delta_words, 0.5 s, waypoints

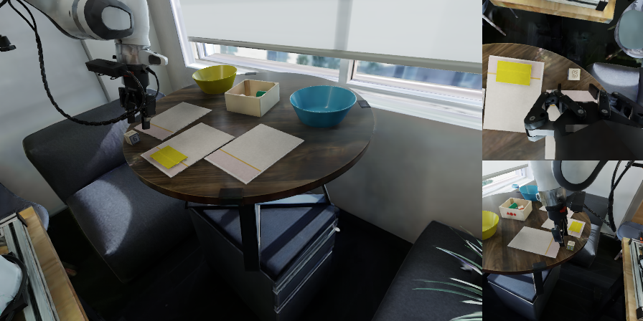R -344 339 675, -19 95 -24, -80 -1 60, 70. Camera 382, -7 60 80, 99 11 0

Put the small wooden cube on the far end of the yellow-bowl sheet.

R left 21 up 19 near 30 tipaway 14 ccw 1 tipright 11 open 1
